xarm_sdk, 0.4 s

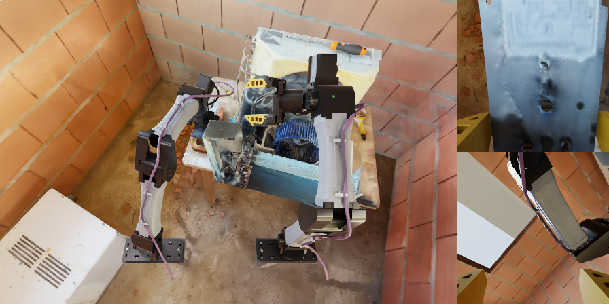R 311 -78 426, 22 93 -28, -75 -2 -66, 65. L 468 74 92, 22 -4 -97, -22 -98 -1, 70. Camera -100 -20 916, 47 -1 -88, 0 -100 1
right.set_servo_cartesian([310.7, -78.0, 426.1, -112.9, 44.5, -29.8])
right.set_gripper_position(596)
left.set_servo_cartesian([467.5, 74.0, 91.6, -179.3, -12.8, -12.6])
left.set_gripper_position(637)

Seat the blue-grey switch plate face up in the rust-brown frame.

right.set_servo_cartesian([310.8, -78.0, 426.2, -112.8, 44.4, -29.7])
right.set_gripper_position(607)
left.set_servo_cartesian([472.6, 72.4, 81.0, -179.4, -13.8, -12.6])
left.set_gripper_position(262)
